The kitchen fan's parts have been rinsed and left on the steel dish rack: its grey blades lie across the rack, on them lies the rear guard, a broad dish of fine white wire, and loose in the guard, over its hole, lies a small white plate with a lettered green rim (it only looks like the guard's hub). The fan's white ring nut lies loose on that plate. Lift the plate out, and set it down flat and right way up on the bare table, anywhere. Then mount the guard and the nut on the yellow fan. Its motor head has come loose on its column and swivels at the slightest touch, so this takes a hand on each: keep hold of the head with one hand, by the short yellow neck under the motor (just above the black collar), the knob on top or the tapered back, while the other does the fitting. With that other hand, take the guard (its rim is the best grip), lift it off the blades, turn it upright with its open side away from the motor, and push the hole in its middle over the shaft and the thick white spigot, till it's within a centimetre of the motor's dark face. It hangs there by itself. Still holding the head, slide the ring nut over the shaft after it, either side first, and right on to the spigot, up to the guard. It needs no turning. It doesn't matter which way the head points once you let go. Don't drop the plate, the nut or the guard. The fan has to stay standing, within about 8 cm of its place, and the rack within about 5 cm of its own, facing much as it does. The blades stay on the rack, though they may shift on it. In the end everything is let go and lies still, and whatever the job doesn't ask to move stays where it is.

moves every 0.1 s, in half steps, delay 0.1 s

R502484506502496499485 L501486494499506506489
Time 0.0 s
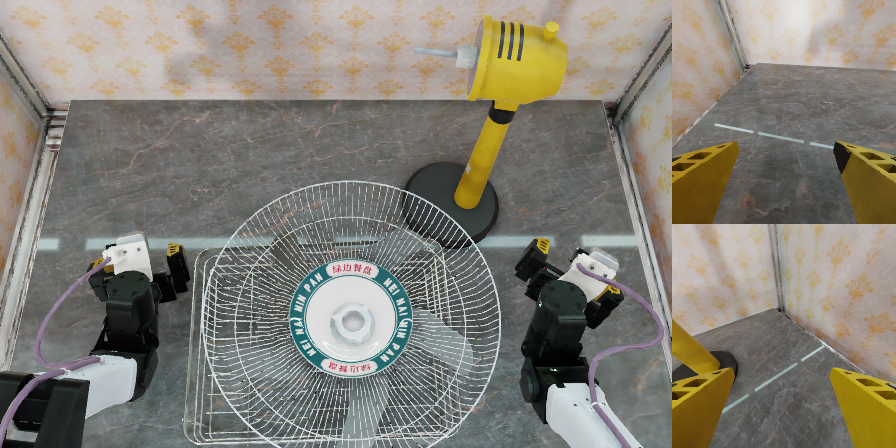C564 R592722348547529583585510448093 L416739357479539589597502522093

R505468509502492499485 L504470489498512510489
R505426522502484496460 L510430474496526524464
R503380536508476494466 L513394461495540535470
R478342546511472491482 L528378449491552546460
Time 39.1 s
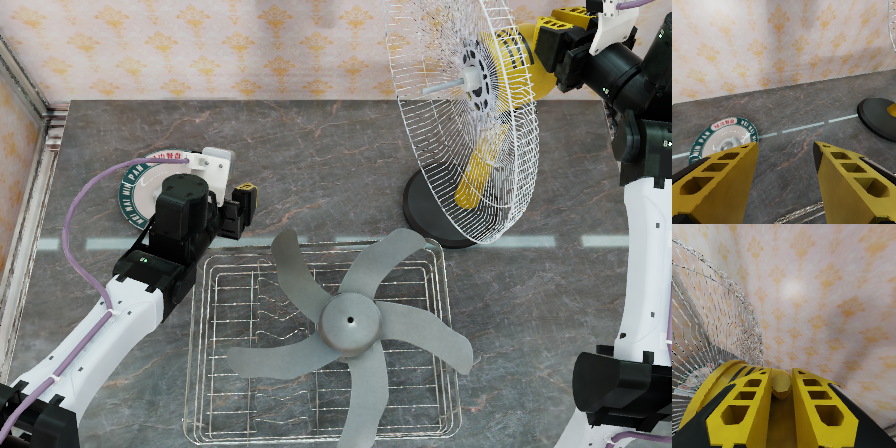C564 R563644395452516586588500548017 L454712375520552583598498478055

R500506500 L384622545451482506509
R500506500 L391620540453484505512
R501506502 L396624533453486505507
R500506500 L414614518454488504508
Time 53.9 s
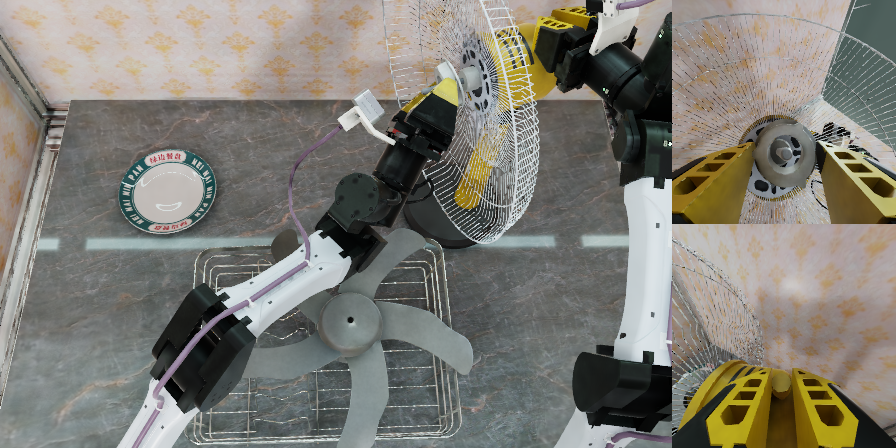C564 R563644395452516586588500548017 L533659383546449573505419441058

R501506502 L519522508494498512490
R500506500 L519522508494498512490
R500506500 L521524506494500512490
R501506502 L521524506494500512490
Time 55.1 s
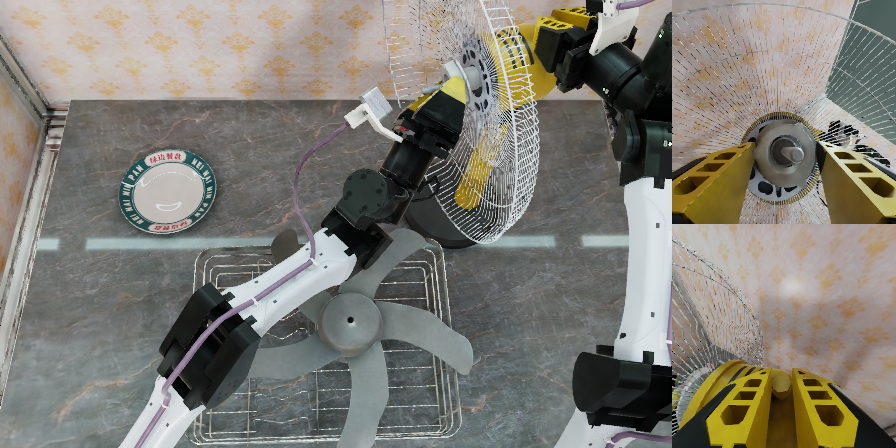C564 R563644395452516586588500548017 L536661384547451574507419442058

R500506500 L506508501
R500506500
R500506500
R501506502
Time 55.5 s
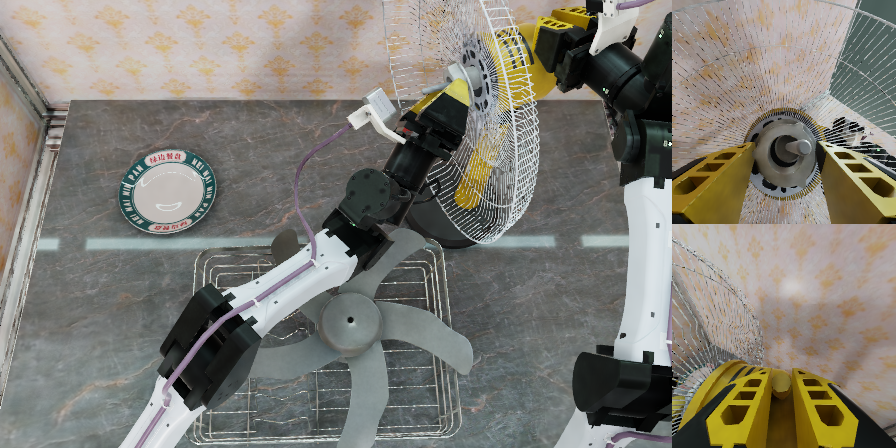C564 R563644395452516586588500548017 L537662385548453575509418443058

R501506502
R500506500
R500506500 L500498500
R501506502
R501506502 L500494500
R500506500 L501492502
R500506500 L501492502
R501506502 L501490502
R500506500 L501490502
R500506500 L501488502
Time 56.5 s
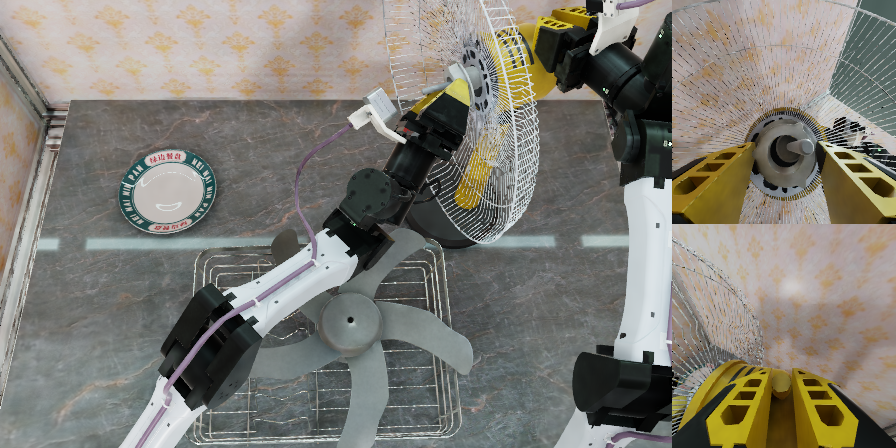C564 R563644395453516587588500548017 L537662385548453575509418443058

R500506500 L504488502
R500506500 L504488502
R500506500 L507494502
R500506500 L507498502
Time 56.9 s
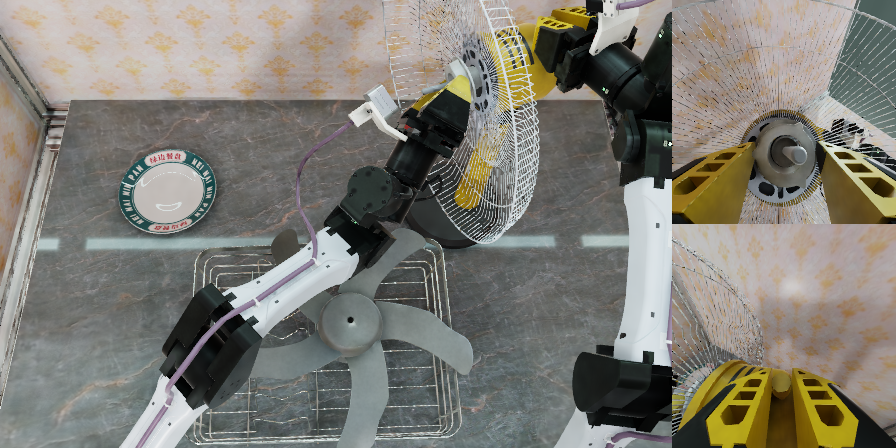C564 R563644395453516586588500548017 L537660385547453574509419443058

R500506500 L507498502
R500506500 L507498502
R501506502 L507498502
R501506502 L506498501
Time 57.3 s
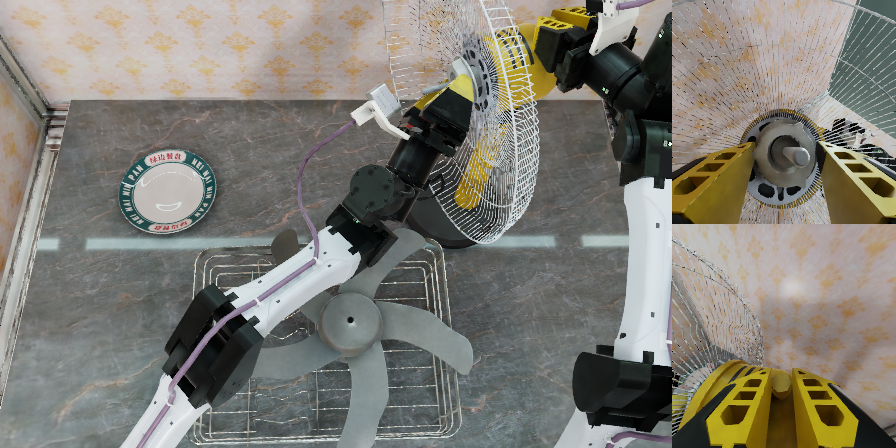C564 R563644395453516586588500548017 L538660385547453574509419443058

R500506500
R501506502
R500506500
R500506500
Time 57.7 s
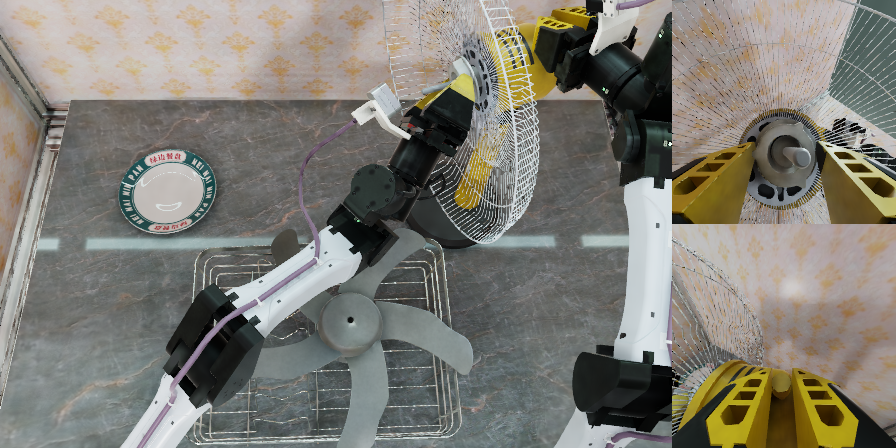C564 R563644395453516586588500548017 L538660385547453574509419443058

R500506500
R500506500
R501506502
R500506500
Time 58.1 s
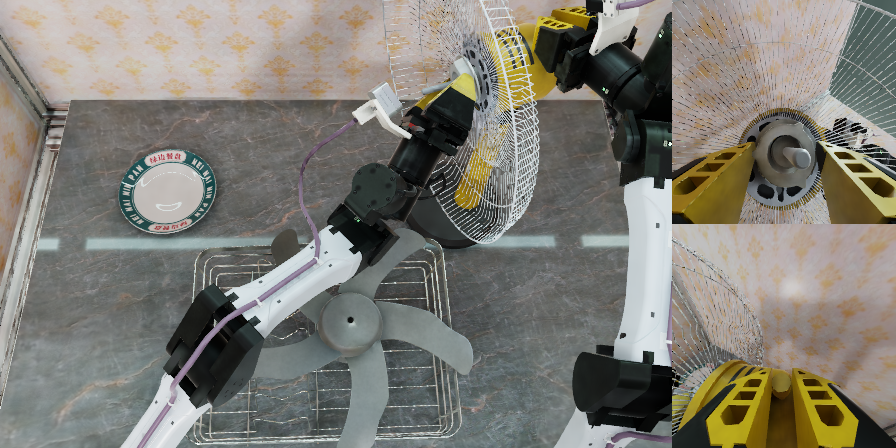C564 R563644395453516586588500548017 L538660386548453574509418443058

R500506500
R500506500
R501506502
R501506502 L500498500498502504490
R500506500 L500498500498502507490
R500506500 L503498500498504510490
R501506502 L503500500496506514490
R500506500 L504498502494508515490
R500506500 L504500502492510519490
R500506500 L507498499494512521490
R500506500 L509498498492514522490
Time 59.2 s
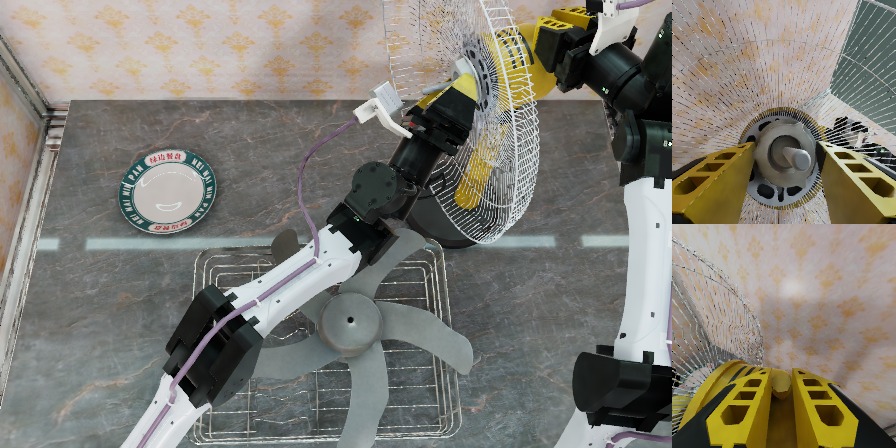C564 R563644395453516586588500548017 L539660386549455574510418443058

R500506500 L509498498492512522490
R501506502 L509500498492512522490
R500506500 L509500498492510519490
R501506502 L509502498494510518490
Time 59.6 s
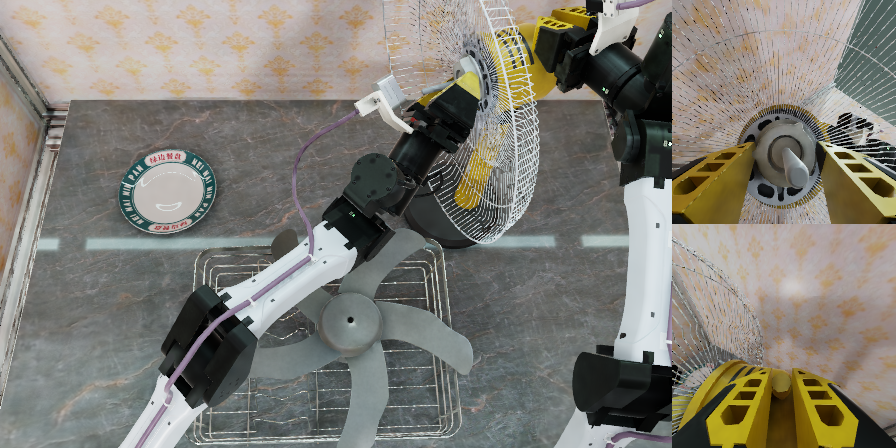C564 R563644395453516586588500548017 L540660386554459573513418444058

R501506502 L509502498494508515490
R501506502 L509500498496508514490
R501506502 L510500500496508511490
R501506502 L510502500498506510490
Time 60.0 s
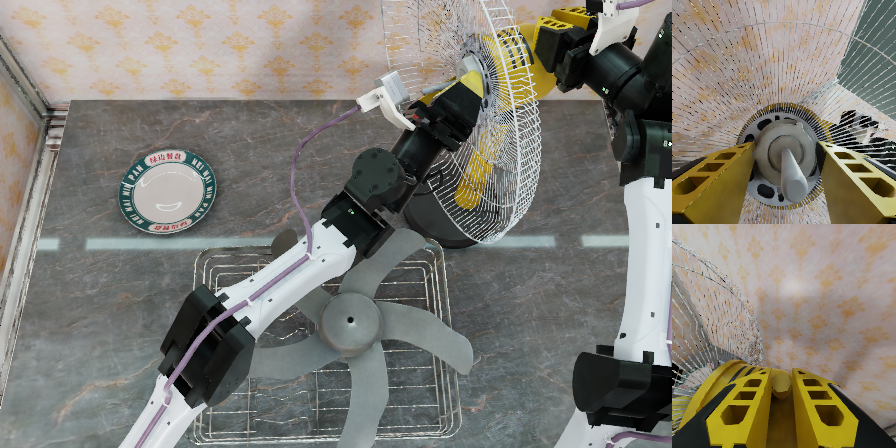C564 R563644395453516586588500548017 L541660386556461573515418445058

R500506500 L510502500496506508490
R500506500 L507502499498506507490
R500506500 L506502501498506504490
R498506501 L504502499498506504490
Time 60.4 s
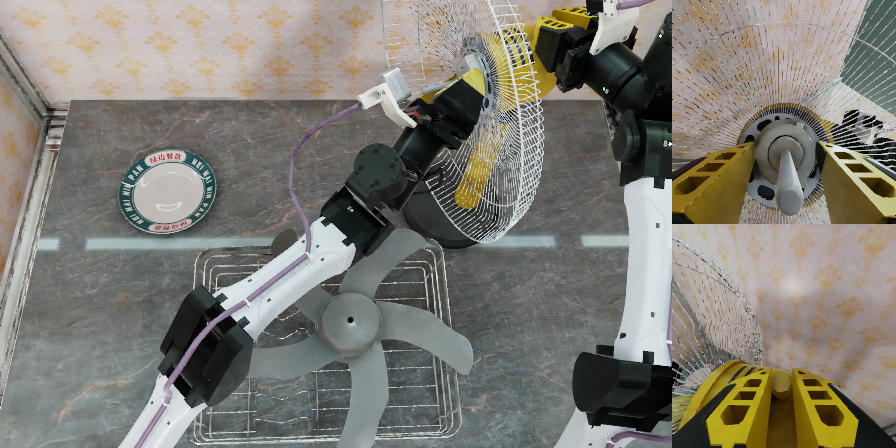C564 R563644395453516587588500548017 L541660387557463574517418446058

R498506501 L504502499500506503490
R498506501 L504502499500506503490
R500506500 L504502499500506503490
R500506500 L504502499500506503490
R498506501 L504502499500506503490
R498506501 L504502499500506503490
R498506501 L504502499500506503490
R500506500 L503502497500506503490
R500506500 L503502497500506503490
R500502500 L503502497500506503521
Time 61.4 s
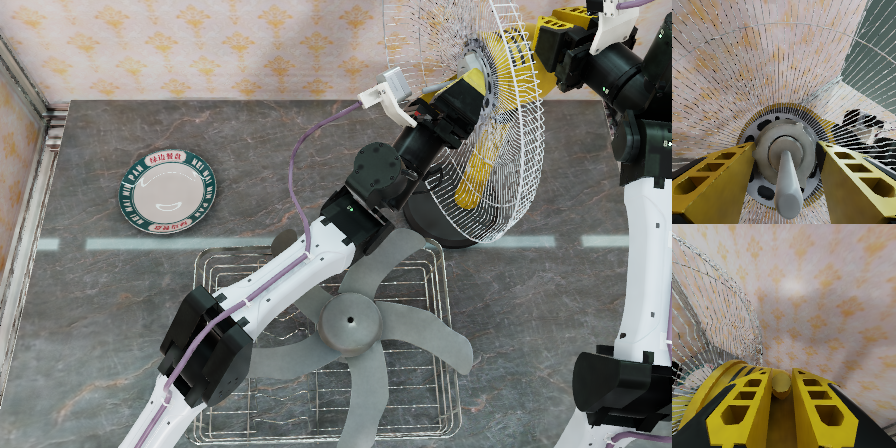C564 R563644395453516587588500548017 L541660387557464574517418446058

R500500500 L503502497500506503521
R500500500500500500524 L505502496498506501518
R502500499500500500524 L497496497
R503496500503500500520 L483504483
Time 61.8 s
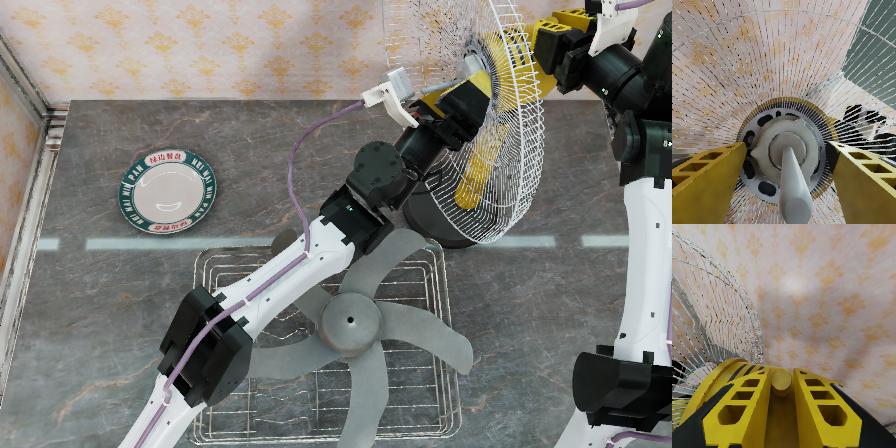C564 R563645395453519586588501548030 L542661386560465572517418446077

R496482501508498501500 L470510470
R499480496508498501500 L447518445
R501476489508498501500 L425504427504494492500
R513466471507500499500 L415482417510494487500
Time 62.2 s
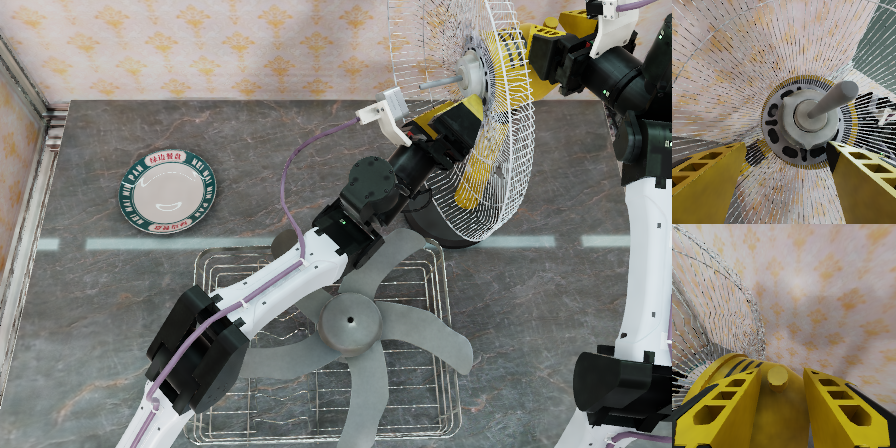C564 R563646395453519586588502547039 L540673383564474572522416450077

R522454454506500501500 L413448411516494479500
R528444439506498501500 L428424424521494475500
R533432427508500501500 L442420439521492475500
R531426434512502498500 L457426460518492478500
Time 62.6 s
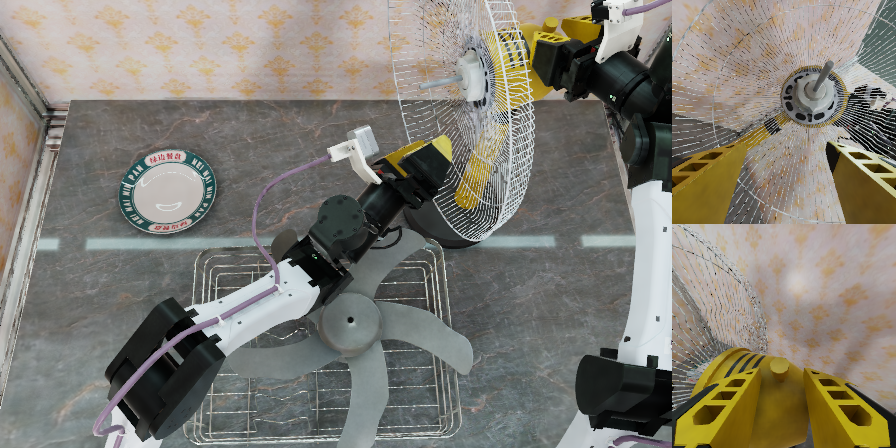C564 R565647392451522585587505549040 L531678373565475572522416451077

R525420441516502497500 L466440474513492481500
R512410454525500495500 L471446483511492486500
R507406461529502494500 L472446484511492486500
R504400466532502495500 L472448484510492487500
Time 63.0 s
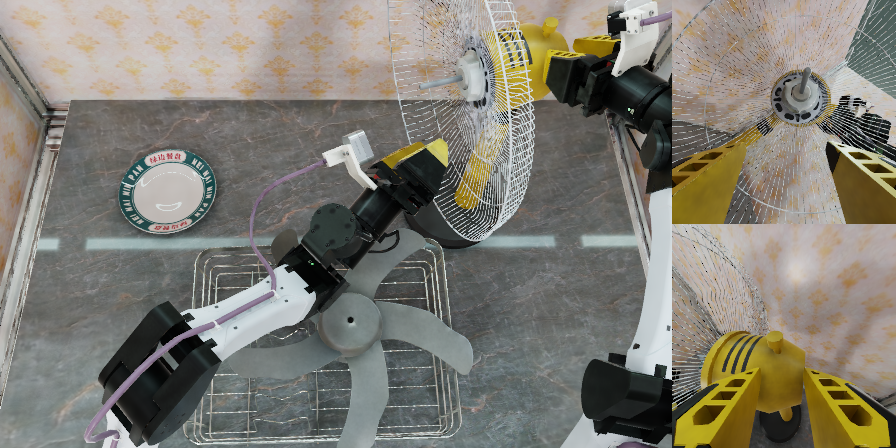C564 R568650387451529582587510548040 L530676370564472571520416449077

R503398469535502495500 L472448484510490487500
R504398471535502495500 L476452486508492488500
R504398471535502495500 L482462491508494491500
R504402473535502495500 L489484499503494495500
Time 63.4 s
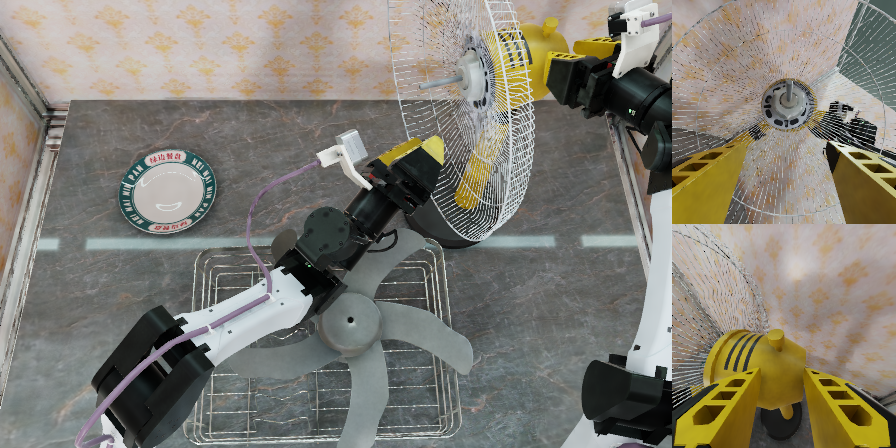C564 R568649386451529582587510548040 L528670368562466571516417446077

R502412480532502495500 L495506504
R501430492527500496500 L501516504
R501454504520500496500 L505514503
R504480512512500498500 L507510502
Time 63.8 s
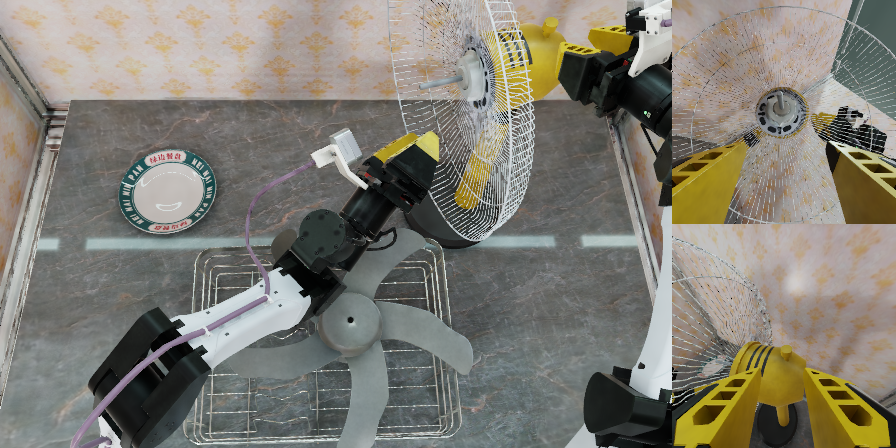C564 R568639382452521585587503549040 L526668368559463572516418445077

R506494513506502501500 L506510501
R504502512 L504510502
R503506510 L505510503
R503512510 L504510502
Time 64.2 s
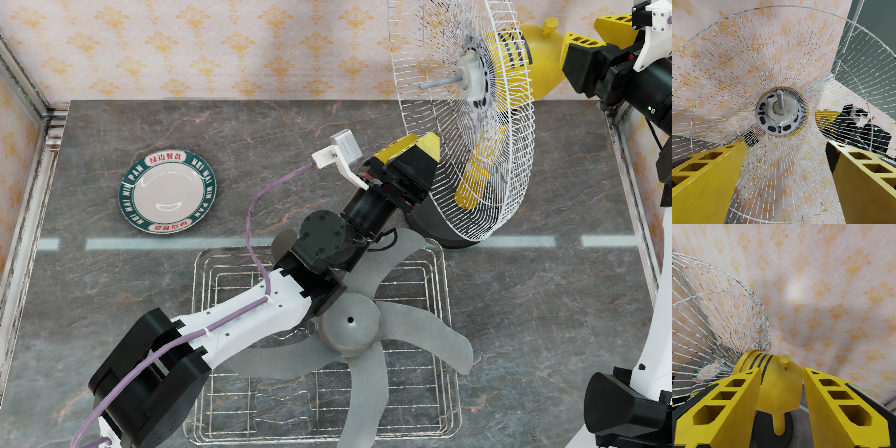C564 R568635382452516586587500549040 L526668368559463572516418445077

R502516509 L503508503
R502516509 L504508502
R502516509 L504508502
R502516509 L503508503
R502516509 L504508502
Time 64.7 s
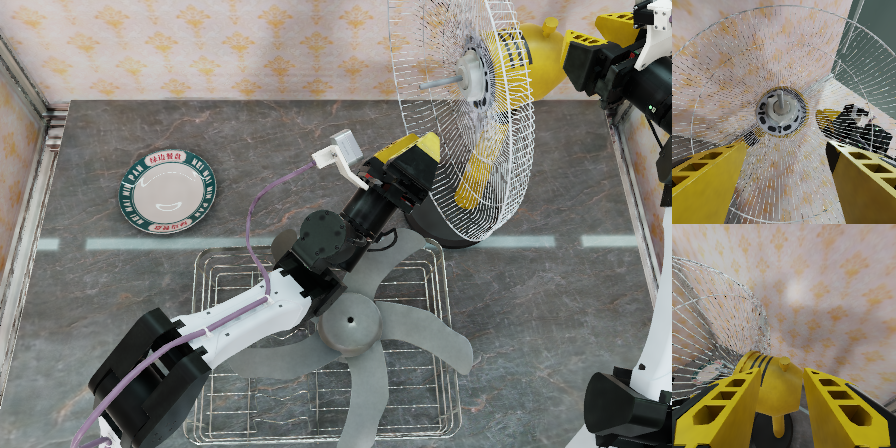C564 R568635383452516586587500549040 L526668368559464572516418445077

R501516507 L503506503
R502516506 L503506503
R502512506 L501504502
R501506504
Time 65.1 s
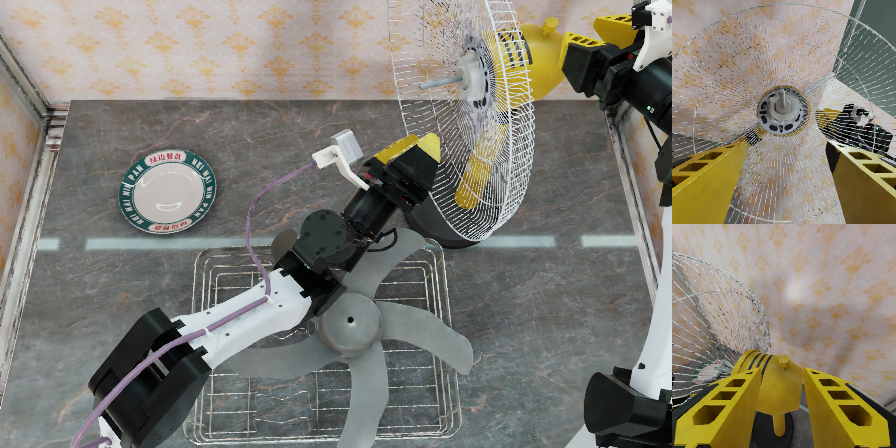C564 R568636383452517586587501549040 L527669368559464572517418446077

hold
hold
R499496496
R499496496
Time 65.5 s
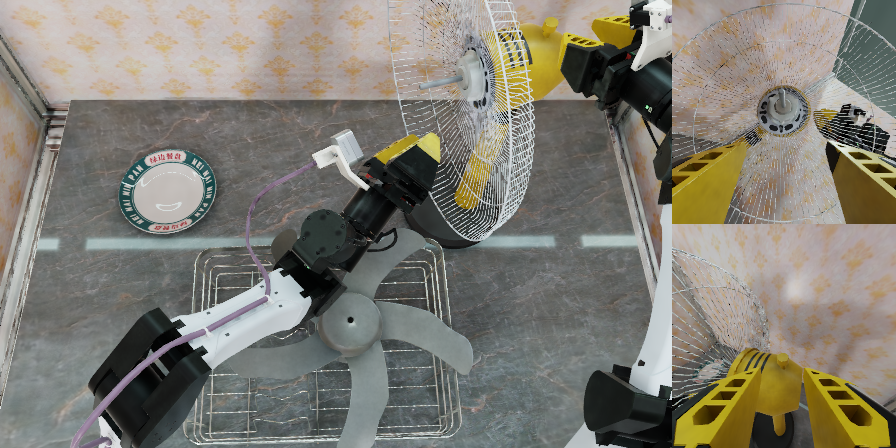C564 R569637384452517586587502549040 L527669368559464572517418446077

R499496496
R499496496
R499496496
R499496496
R499496496
R497496497
R497496497
R500496497
R500496497
R500496497
R497496497
R500496497
R500496497
R500496497
R497496497
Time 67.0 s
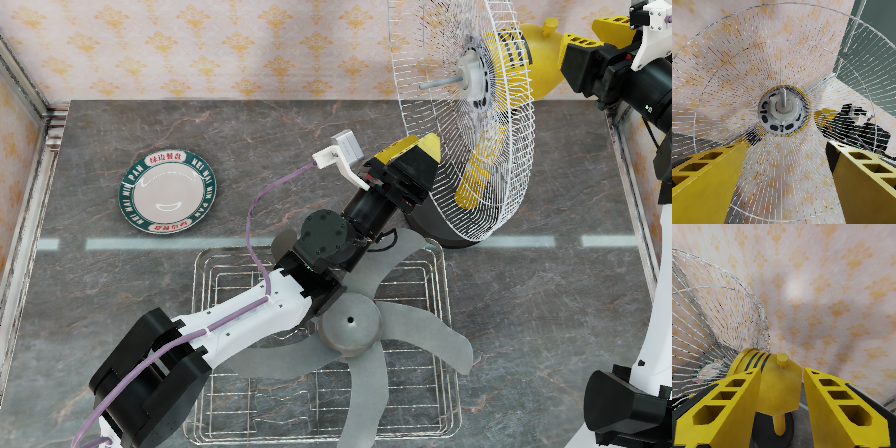C564 R569637384452518586587502549040 L527669368559465572517418446077

done
